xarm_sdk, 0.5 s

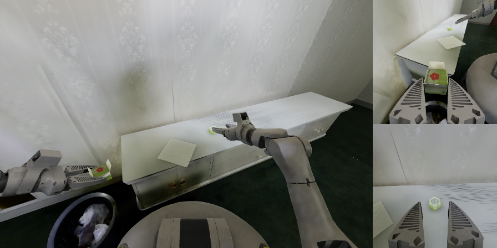R 651 -167 518, 83 31 -47, 35 -94 0, 81. L 373 389 490, 54 -52 -66, -69 -73 1, 69. Base. Camera 41 26 989, 81 0 -59, 0 -100 0
right.set_servo_cartesian([651.2, -166.8, 518.1, 179.9, -62.0, 20.6])
right.set_gripper_position(572)
left.set_servo_cartesian([373.3, 389.1, 490.0, 179.5, -48.7, -43.0])
left.set_gripper_position(490)
base.move(0.0, 0.0, 0.0)

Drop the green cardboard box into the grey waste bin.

right.set_gripper_position(578)
left.set_servo_cartesian([335.1, 421.2, 442.7, 178.8, -45.2, -40.5])
left.set_gripper_position(476)
